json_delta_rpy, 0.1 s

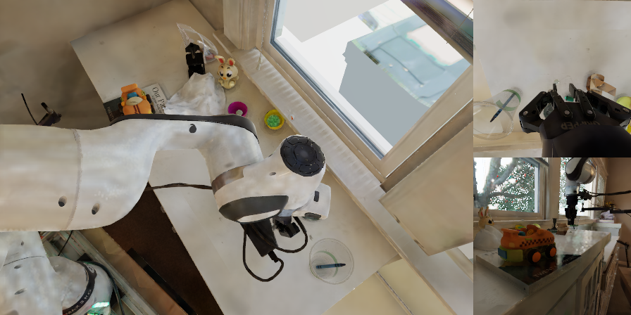R 428 -284 63, -1 2 -100, 29 96 2, 38. Camera 203 -356 811, 35 29 -89, 65 -76 1

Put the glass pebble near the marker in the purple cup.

{"arm": {"position": {"x": -0.1, "y": 0.3, "z": -0.4}, "rotation": {"roll": -0.1, "pitch": -0.1, "yaw": 0.1}}}
